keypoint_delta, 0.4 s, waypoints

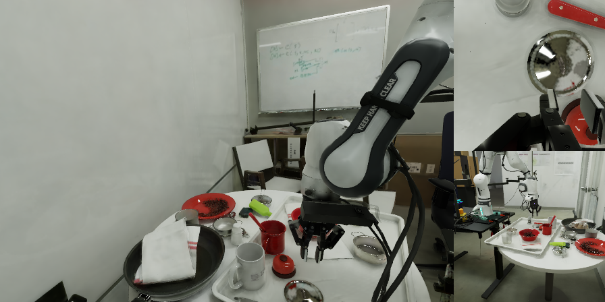R 186 408 472, -12 99 -5, -99 -11 12, 24. Camera 527, -2 24 97, 100 7 0

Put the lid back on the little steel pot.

R465544484533498522523508504
